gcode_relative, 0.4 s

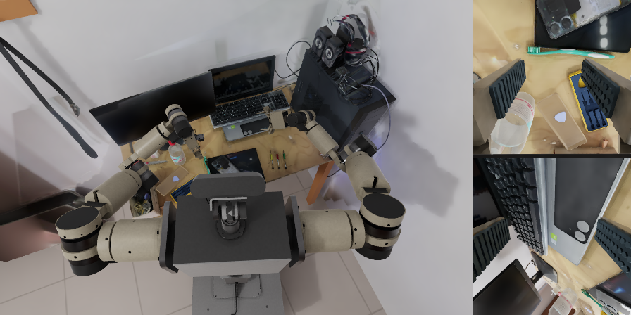R 656 -159 93, 46 59 -66, -72 -20 -67, 75. L 456 143 150, 3 -16 -99, -96 -27 2, 53. Camera -188 -18 1236, 49 -1 -87, -5 -100 -2

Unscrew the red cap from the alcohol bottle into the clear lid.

T1 G91 G1 X0.0 Y0.0 Z0.0 A0.0 B0.0 C0.0 S75.5
T2 G91 G1 X-8.1 Y41.0 Z52.0 A-1.8 B-1.0 C18.4 S54.2
